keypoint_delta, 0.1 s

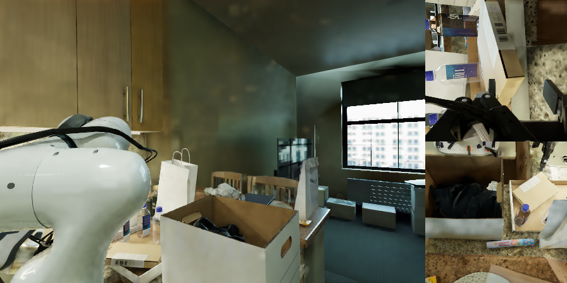R -470 448 775, 76 37 54, -28 93 -25, 58. Camera 514, 0 0 100, 100 1 0

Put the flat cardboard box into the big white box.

R527507517498496504497504500
